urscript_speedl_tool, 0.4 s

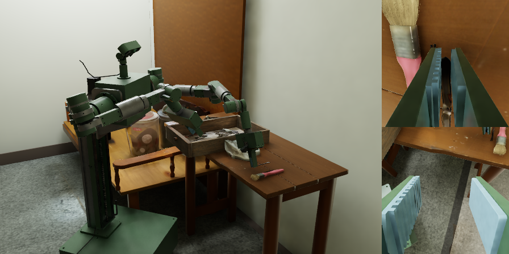R 24 568 1496, 47 77 44, 69 0 -73, 39. L 294 762 1582, 19 93 -32, -45 37 81, 8. Camera 804, 0 34 94, 100 0 0

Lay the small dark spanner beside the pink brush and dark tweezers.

speedl(in_tool([0.000, 0.000, 0.000, 0.00, 0.00, 0.00]), a=5) # right
rq_move(143) # right
speedl(in_tool([0.002, 0.013, 0.037, 0.00, 0.00, 0.00]), a=5) # left
rq_move(255) # left
